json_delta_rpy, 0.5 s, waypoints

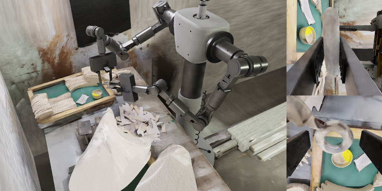R 511 -228 189, 3 18 -98, 98 17 6, 67. L 495 -152 198, 49 -83 -25, 6 -26 96, 16. Camera 904 1137 1126, -35 -72 -60, -90 43 0

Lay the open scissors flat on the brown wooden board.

{"right": {"position": {"x": -0.1, "y": 3.0, "z": 0.2}, "rotation": {"roll": -12.4, "pitch": -2.6, "yaw": 2.2}, "grip": 0.27}, "left": {"position": {"x": 0.5, "y": -0.6, "z": 4.9}, "rotation": {"roll": -0.4, "pitch": -0.1, "yaw": -0.1}, "grip": 0.00}}
